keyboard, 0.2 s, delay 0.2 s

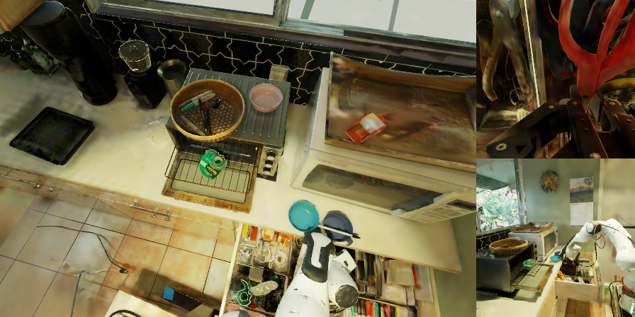R 342 1037 94, 11 89 44, -97 -1 25, 17. Camera 882, 0 89 46, 100 0 0

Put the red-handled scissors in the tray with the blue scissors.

> s1 x13
